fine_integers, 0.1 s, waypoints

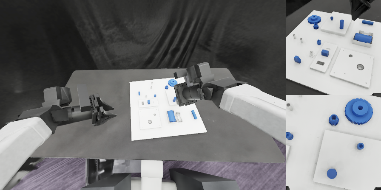R 399 -153 84, 51 13 -85, 24 -97 0, 32. L 344 181 130, 37 -82 -43, -91 -41 1, 35. Camera 157 37 547, 54 1 -84, -4 -100 -4
39885,-15333,8352,-29338,-3578,-8357,3195,34350,18146,12953,18950,-12195,11871,3464

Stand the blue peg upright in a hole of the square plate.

41551,-14832,8026,-29428,-3572,-8327,3186,34300,18192,12988,19027,-12220,11946,3524
